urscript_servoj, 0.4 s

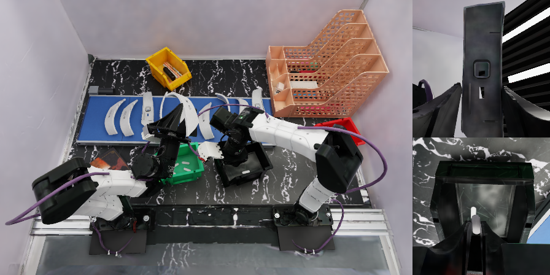R joints 51 93 68 -60 -15 -56, 167 -75 97, -14 22 -97, 95 31 -7, 9. L joints -60 72 16 87 -41 -105, 226 81 329, 90 -22 38, -14 67 73, 47. Camera -203 36 946, 49 -2 -87, -2 -100 1
servoj([0.8909, 1.6216, 1.1802, -1.0421, -0.2620, -0.9690]) # right
rq_move(231) # right
servoj([-1.0475, 1.2598, 0.2758, 1.5153, -0.7175, -1.8387]) # left
rq_move(122) # left

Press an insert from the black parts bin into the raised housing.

servoj([0.8784, 1.5891, 1.2128, -1.1040, -0.2811, -0.9886]) # right
rq_move(255) # right
rq_move(247) # left
